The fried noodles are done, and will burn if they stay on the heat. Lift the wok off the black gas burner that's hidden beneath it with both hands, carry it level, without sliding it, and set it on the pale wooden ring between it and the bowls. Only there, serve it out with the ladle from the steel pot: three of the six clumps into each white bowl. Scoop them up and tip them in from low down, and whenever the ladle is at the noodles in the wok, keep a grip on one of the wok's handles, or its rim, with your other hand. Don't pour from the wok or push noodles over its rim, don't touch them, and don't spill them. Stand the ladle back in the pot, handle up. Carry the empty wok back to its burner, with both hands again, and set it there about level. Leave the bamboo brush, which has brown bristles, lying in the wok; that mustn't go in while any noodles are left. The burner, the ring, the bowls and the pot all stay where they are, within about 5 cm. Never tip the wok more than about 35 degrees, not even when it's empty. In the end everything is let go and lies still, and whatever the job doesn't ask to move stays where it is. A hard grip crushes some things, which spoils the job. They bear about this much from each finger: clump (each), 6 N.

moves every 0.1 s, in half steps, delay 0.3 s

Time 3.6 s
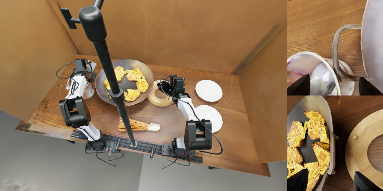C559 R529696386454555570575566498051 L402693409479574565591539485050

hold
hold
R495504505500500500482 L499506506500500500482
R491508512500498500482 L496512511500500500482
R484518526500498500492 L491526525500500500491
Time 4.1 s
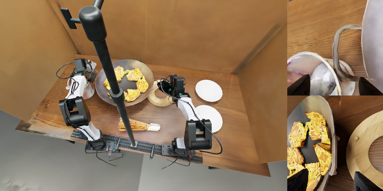C559 R529696386454554570575566498051 L402693409479573565591539485050

R479520534 L489530533
R482518529 L488524529
R485516524 L489520523
R489512525 L489512523
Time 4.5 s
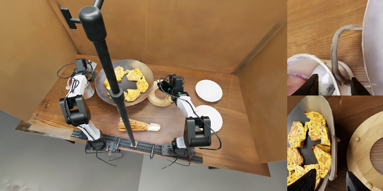C559 R527698389453555569575567499033 L401696411479574564591539484032

R491510525503504497500 L489512521
R495512522503504497500 L490512517
R498510519503504497500 L489512515
R499508515 L488510511
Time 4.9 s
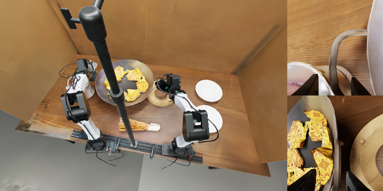C559 R524701393451554568574567500033 L400701415479574564591539484032

R499506515 L488512511
R498506517 L488514511
R498506517 L488516511
R499506513 L489514507
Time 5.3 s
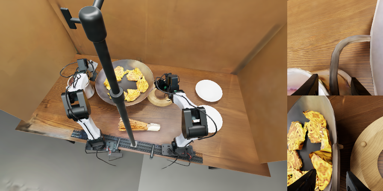C559 R523703395451554568574567500033 L400702417480574564591539484032

R502504508 L488512503
R504500507 L487510499
R506500507 L489510498
R504500507 L489510498
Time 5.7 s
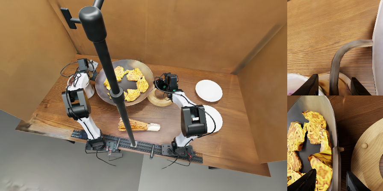C559 R522704396451554568574567500033 L400703419480573565591539484032

R505500505 L489510498
R503502503 L493508497
R503500503 L493508496
L493508496
L493508496
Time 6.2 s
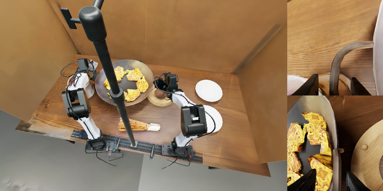C559 R522703397452554569574567500033 L400703420480573565591539484032

L495508495
L495508495
L495508495
L495506495
